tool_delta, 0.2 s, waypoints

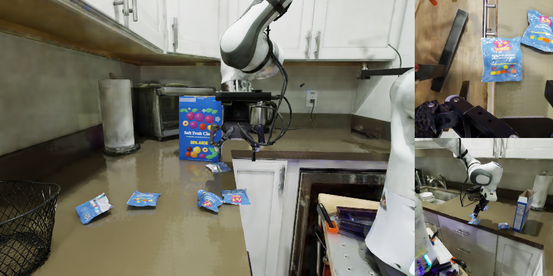R 81 202 580, 0 94 -34, -100 1 3, 89. Camera 289, 0 23 97, 100 -1 0

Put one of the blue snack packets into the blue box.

R496507519499510498499
